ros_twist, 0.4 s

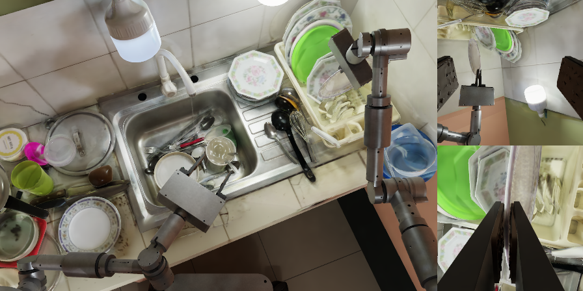R 698 -354 298, 39 -19 -90, -83 -49 -25, 3. L 393 26 279, 81 -48 -32, 54 84 10, 77. Camera 68 33 1258, 37 -2 -93, 0 -100 2

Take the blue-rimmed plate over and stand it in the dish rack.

right_twist: {linear: {x: 0.030, y: -0.062, z: -0.032}, angular: {x: -0.12, y: -0.07, z: -0.06}}
right_gripper: {position: 0.000}
left_twist: {linear: {x: 0.000, y: 0.000, z: 0.000}, angular: {x: 0.00, y: 0.00, z: 0.00}}
left_gripper: {position: 0.078}
